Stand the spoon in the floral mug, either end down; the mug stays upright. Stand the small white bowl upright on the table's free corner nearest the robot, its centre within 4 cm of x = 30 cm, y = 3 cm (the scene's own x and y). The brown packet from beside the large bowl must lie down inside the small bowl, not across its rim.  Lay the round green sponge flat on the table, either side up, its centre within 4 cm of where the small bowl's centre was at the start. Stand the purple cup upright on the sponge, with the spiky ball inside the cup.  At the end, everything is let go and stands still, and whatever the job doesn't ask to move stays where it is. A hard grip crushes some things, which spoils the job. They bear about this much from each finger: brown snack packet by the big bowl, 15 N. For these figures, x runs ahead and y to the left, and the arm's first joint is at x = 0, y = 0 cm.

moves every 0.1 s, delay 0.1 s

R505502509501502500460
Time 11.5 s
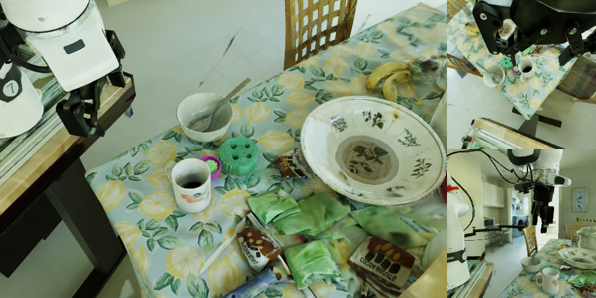C551 R456609354502597523524477594084e364500406

R509504518501503499460
R519518537502506498460
R528531552503509497464
R531546560503509497474
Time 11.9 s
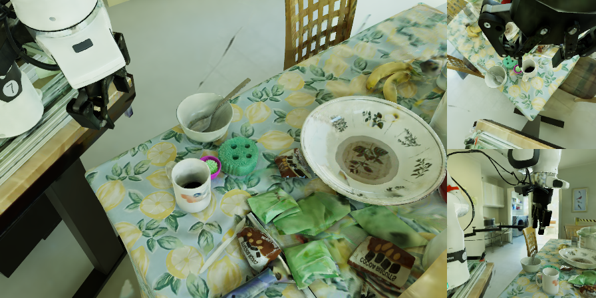C551 R458612360504597524526476594057e365500406

R530556561502509498484
R529563557502509499493
R528567554502508499500
R528570551502508499500
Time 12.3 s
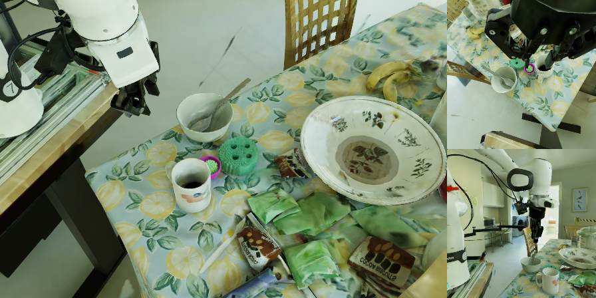C551 R467627378508596526531473591036e372500405

R528572549502508500500
R526574544502509499500
R524575539502509499500
R519566525501507499500
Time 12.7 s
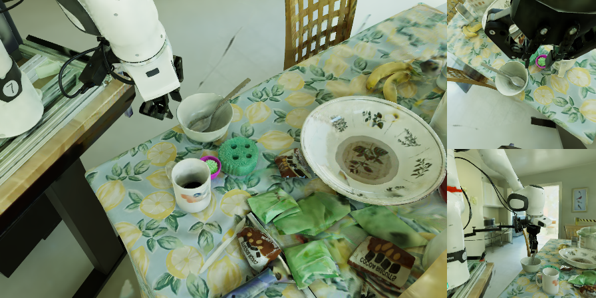C551 R474644392512595528538470587036e387500403

R516556514500505500500
R515536504
R514519499
R512507498
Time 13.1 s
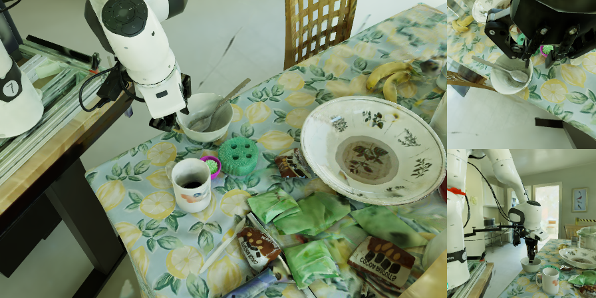C551 R476662400512595529544469584036e407506403

R510501499
R508499499
R506500499
R505500499
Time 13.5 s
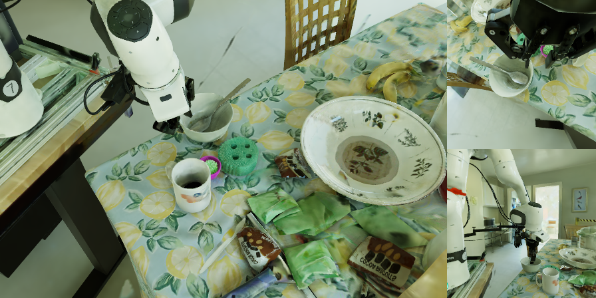C551 R478663400513595529544469584036e409507403

R503501500
R502501500
hold
hold
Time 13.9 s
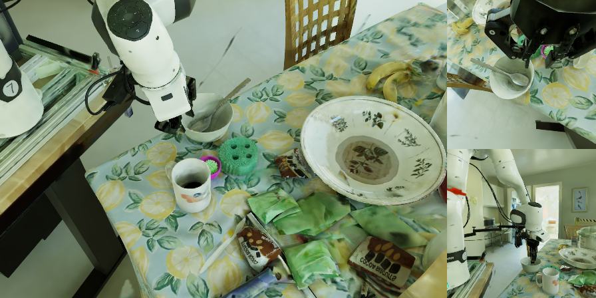C551 R479663400514595528544468584036e409507403

hold
hold
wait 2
R501511504
R503522508
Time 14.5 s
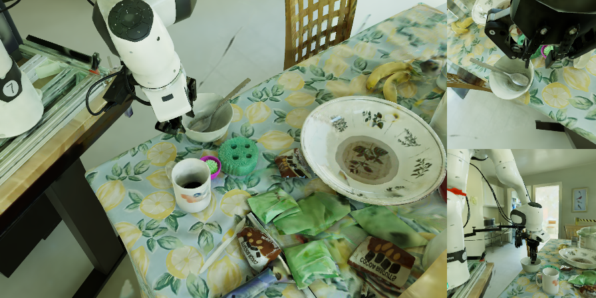C551 R479663400514595528544468584036e411508403

R505533511
R506541512
R507539509
R507534507
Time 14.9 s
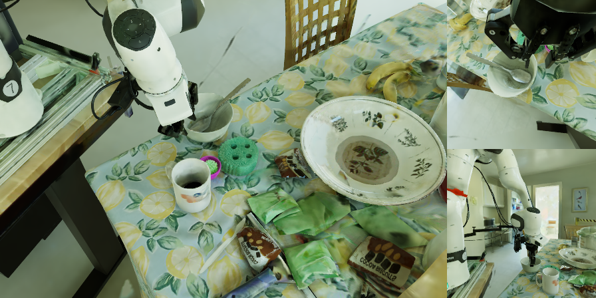C551 R479671403515595528544468584036e417511403

R507522502
R507511499
R506503497501500499464
R504499497501500499464
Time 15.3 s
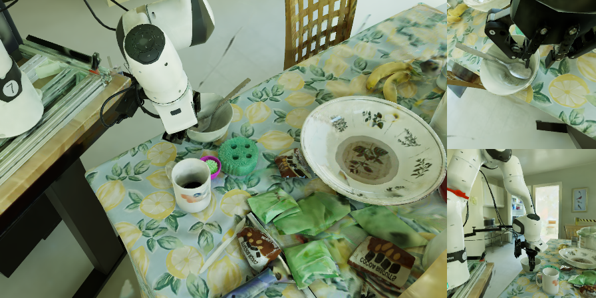C551 R480678405513595528544469584035e425517403

R503498497501500499467
R502498498501500499477
R501498498501500499486
hold
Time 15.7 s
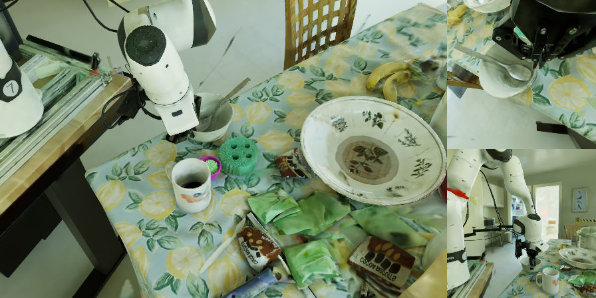C551 R481678404514595528544469584005e425517402

R501498500
R501498500
R501498501
R501498501
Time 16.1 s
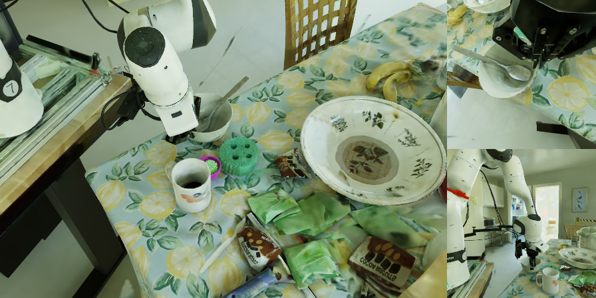C551 R481678404514595528543468584005e425517402

R501498501
R501498501
R501498501
R501498501
R501498501
R501486501
R500474501
R479466503500502500496
R454462505500503500496
R430462504500504501496
R416463503501505501496
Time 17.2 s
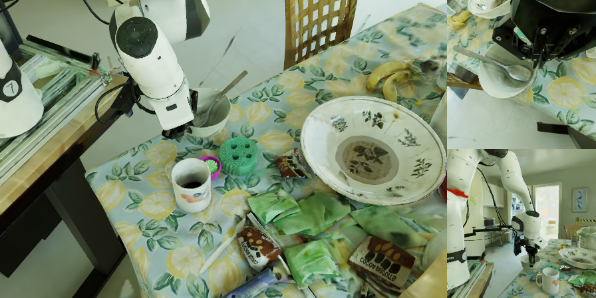C551 R477673404515595528545468584005e418512402

R413466493501505500496
R414469484500506499496
R423475467500506499496
R432481455501507498496
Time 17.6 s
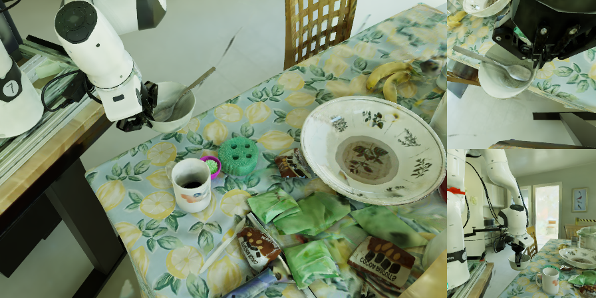C551 R454666401515595527550470581005e402504404

R447490442501506498496
R459498434501506498496
R473507430501505498496
R483513428502504499496
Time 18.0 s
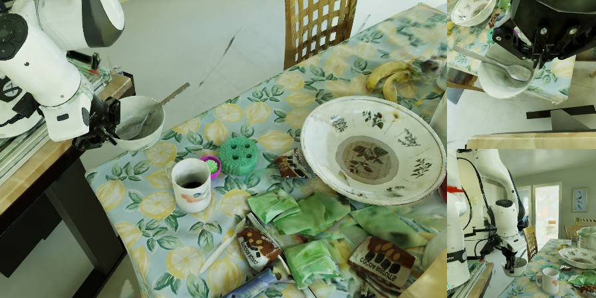C551 R439664386517595525555469578005e390501401

R491523448
R496533466
R498530485501499503496
R499524496501499504496
